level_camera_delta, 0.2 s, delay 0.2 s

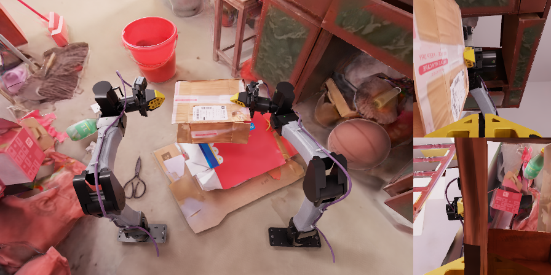R 88 607 543, -98 0 21, -1 100 -3, 3. L -174 560 519, 97 0 25, 1 -100 -4, 0. Camera 966, -2 85 53, 100 2 0

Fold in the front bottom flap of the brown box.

R498501500500500500497 L543531507493501499500
